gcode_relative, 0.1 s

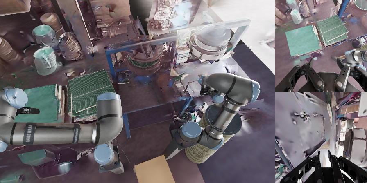R 426 -728 24, 79 -27 -55, 54 -10 83, 32. L 247 608 515, 30 -10 -95, -30 -95 0, 88. Camera -231 138 1261, 52 -13 -85, -26 -97 0

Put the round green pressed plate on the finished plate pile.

T1 G91 G1 X-3.2 Y3.3 Z12.7 A0.1 B-0.1 C-0.1 S32.0
T2 G91 G1 X0.0 Y0.0 Z0.0 A0.0 B0.0 C0.0 S87.5
